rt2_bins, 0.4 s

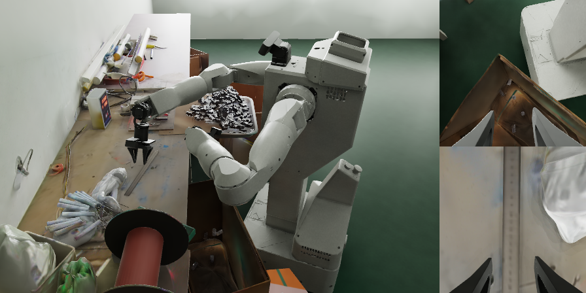R 563 397 63, -5 38 -92, 99 14 0, 40. L 316 202 19, -11 -56 -82, -97 22 -2, 36. Camera -223 1478 1021, 30 -77 -56, -93 -37 0

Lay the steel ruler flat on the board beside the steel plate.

0 127 123 102 128 129 128 141 128 128 128 128 128 128 148
